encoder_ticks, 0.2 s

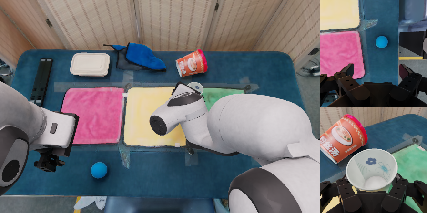R joints -2 30 20 -122 -107 134 93, 634 -147 80, 68 -43 -60, -52 -85 2, 66. L joints -1 -42 0 -153 1 112 45, 330 246 307, 1 1 -100, -100 4 -1, 85. Camera 215 -35 869, 41 4 -91, 5 -100 -2
2024,2384,2279,664,830,3570,3101,66,2036,1574,2045,304,2058,3325,2564,85

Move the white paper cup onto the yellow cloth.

2050,2334,2300,602,793,3565,3143,66,2036,1574,2045,304,2058,3325,2564,85
